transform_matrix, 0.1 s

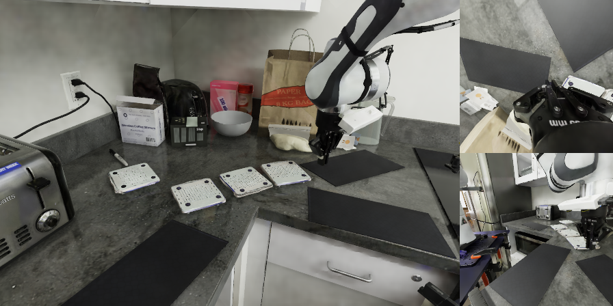R 626 -153 60, 5 -9 -99, -30 95 -10, 11. Camera 42 357 447, 84 -30 -46, -33 -95 3
matrix: -0.954 -0.297 0.046 0.626 -0.300 0.950 -0.090 -0.153 -0.017 -0.099 -0.995 0.060; gripper: 0.011

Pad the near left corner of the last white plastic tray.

matrix: -0.959 -0.281 0.027 0.620 -0.283 0.957 -0.065 -0.116 -0.008 -0.070 -0.998 0.077; gripper: 0.000
